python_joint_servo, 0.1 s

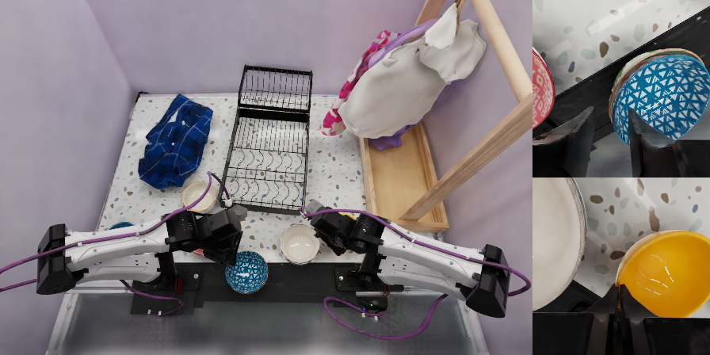R joints 61 48 31 -54 15 11, 100 -198 58, 38 15 -91, 71 -69 18, 4. L joints -71 56 38 -50 -1 -47, 42 112 81, 14 -35 -93, -42 -87 27, 34. Camera -178 4 944, 49 0 -87, 0 -100 0
right.servo_j([1.062, 0.835, 0.535, -0.936, 0.263, 0.189])
right.gripper.move(0.004)
left.servo_j([-1.235, 0.976, 0.662, -0.864, -0.013, -0.823])
left.gripper.move(0.034)

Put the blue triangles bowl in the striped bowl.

right.servo_j([1.062, 0.844, 0.538, -0.944, 0.257, 0.190])
right.gripper.move(0.000)
left.servo_j([-1.230, 0.980, 0.665, -0.859, -0.001, -0.817])
left.gripper.move(0.035)
